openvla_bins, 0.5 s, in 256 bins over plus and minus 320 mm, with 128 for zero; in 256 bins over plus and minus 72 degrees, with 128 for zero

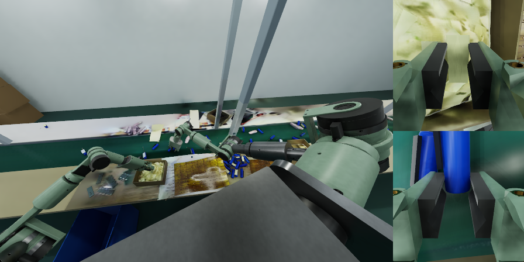R -202 161 970, -28 47 84, 91 42 6, 18. L -313 254 746, 40 47 79, 90 -37 -23, 16. Base. Head -24 45. Camera 811, 0 -70 -71

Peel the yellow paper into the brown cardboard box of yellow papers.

128 128 130 128 128 128 114 127 129 130 128 128 128 115 128 128 128 128 128
